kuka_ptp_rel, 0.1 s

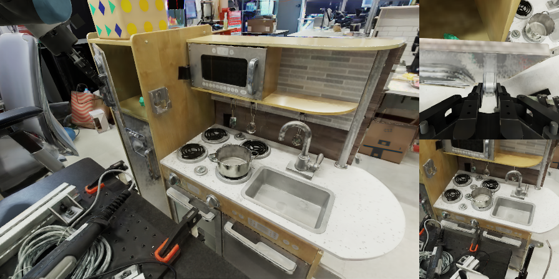R joints -147 -78 114 -141 -111 47, 444 347 409, 40 -17 -90, -29 -96 5, 19. Camera 196 -323 578, 62 57 -54, 65 -76 -5

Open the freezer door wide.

PTP_REL {A1 -0.18, A2 -0.35, A3 0.64, A4 -1.06, A5 0.62, A6 1.08}
GRIP(0.4)
